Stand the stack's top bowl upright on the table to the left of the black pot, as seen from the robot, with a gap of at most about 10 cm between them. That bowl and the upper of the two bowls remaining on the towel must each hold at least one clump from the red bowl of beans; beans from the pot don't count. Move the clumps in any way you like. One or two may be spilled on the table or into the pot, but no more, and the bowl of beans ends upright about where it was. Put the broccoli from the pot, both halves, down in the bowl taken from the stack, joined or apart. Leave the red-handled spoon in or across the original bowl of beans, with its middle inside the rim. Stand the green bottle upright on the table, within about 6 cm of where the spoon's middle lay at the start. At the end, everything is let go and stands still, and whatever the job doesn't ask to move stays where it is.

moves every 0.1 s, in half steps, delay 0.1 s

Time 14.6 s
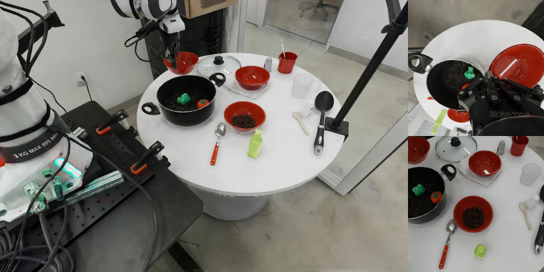C549 R464621454499600499526502597001e432472382

R439528503503494496498
R441544506
R449554507502498498498
R452560507
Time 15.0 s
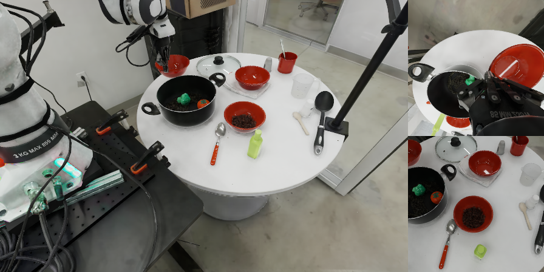C549 R454625454499600499522501597001e429473384

R460552509
R468548510
R478542511
R484538514
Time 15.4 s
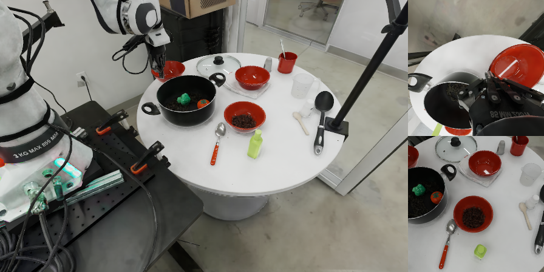C549 R449632454499600498521502598001e428477387

R490534515
R492532517
R494530517
R494528517
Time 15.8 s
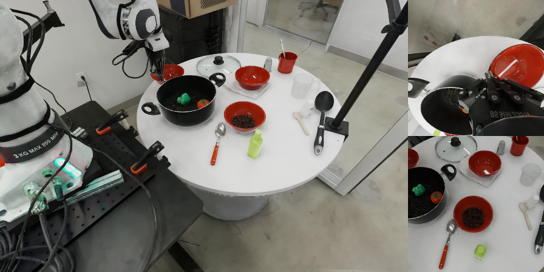C549 R448636454499600498521502598001e428480389

R494524515
R494524515
R494524515
R494520515503500496530
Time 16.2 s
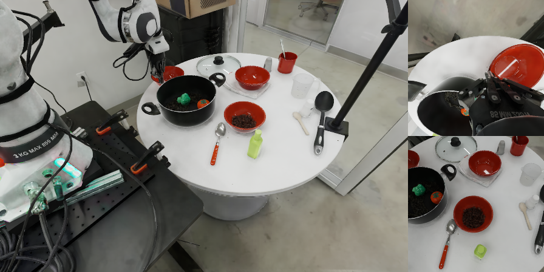C549 R447639454499600498521502598001e428482390

R496516516503500496530
R496512514503502496527
R498510512502502498518
R499510510502502498509
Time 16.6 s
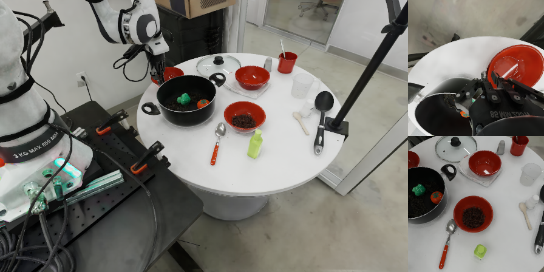C549 R447640454499600499521502598026e428483391

R499510510
R499510508
R497508506
R497504504
